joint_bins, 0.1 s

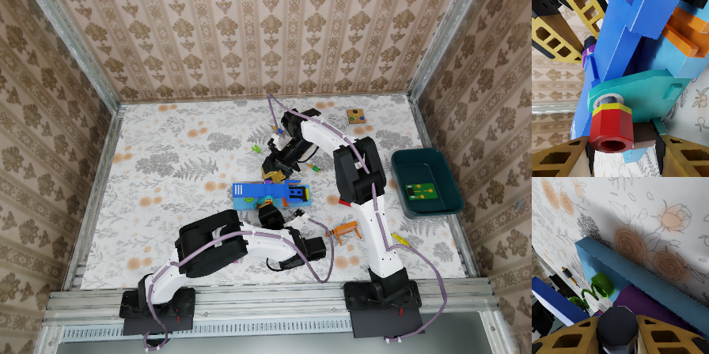R joints 22 138 112 -68 -48 13, 358 -9 65, -35 66 -67, 1 -71 -70, 21. L joints -78 127 75 -47 -72 -19, 244 -2 58, 91 28 -31, -24 -26 -94, 41. Camera -138 -9 939, 49 1 -87, -3 -100 -2

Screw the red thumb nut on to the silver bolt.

128 128 128 128 128 128 51 128 128 129 127 128 127 108
